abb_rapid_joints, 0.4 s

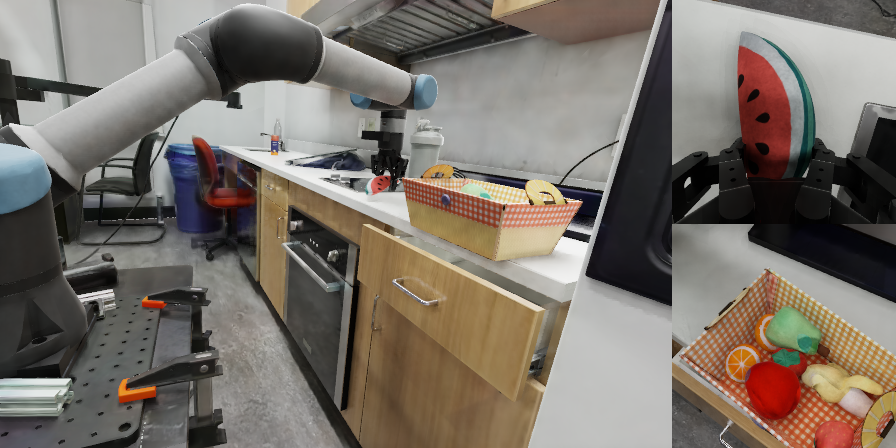R joints -161 -36 39 -94 -90 185, 748 403 40, 0 0 -100, -25 97 0, 45. Camera 217 -464 175, 38 89 -26, 92 -38 7
MoveAbsJ [-160.8,-35.5,39.3,-94.1,-90.1,184.7], vmax, fine, tool0;
g_MoveTo 45.3;

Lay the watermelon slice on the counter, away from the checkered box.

MoveAbsJ [-160.8,-35.2,39.4,-94.2,-90.0,184.7], vmax, fine, tool0;
g_MoveTo 85.0;
